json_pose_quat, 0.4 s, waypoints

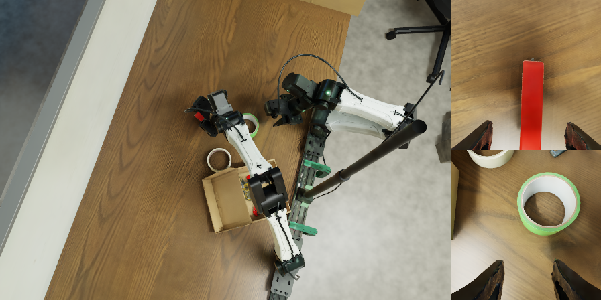R 173 -211 135, 51 30 -81, 51 -86 0, 36. L 403 -163 74, 46 -19 -87, -37 -93 0, 55. Camera 231 225 1322, 6 -23 -97, -96 -27 0
{"right": {"position": [0.173, -0.211, 0.135], "rotation": [0.081, -0.916, -0.253, -0.300], "gripper": 0.036}, "left": {"position": [0.403, -0.163, 0.074], "rotation": [0.050, 0.949, -0.182, 0.252], "gripper": 0.055}}

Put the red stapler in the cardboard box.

{"right": {"position": [0.173, -0.212, 0.134], "rotation": [0.082, -0.917, -0.250, -0.300]}, "left": {"position": [0.411, -0.160, 0.018], "rotation": [0.040, 0.952, -0.183, 0.243], "gripper": 0.056}}
